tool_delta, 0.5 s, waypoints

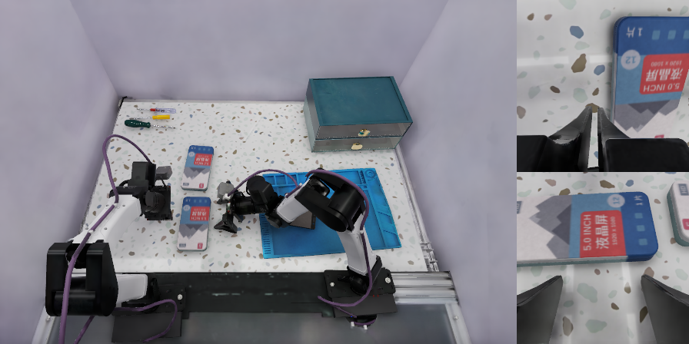R -112 929 400, -95 32 2, 3 1 100, 85. L -262 900 378, 14 92 36, 99 -14 -1, 4. Camera 957, 2 86 52, 100 -2 0

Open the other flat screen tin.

R501484510500500500446 L492507520500500500499
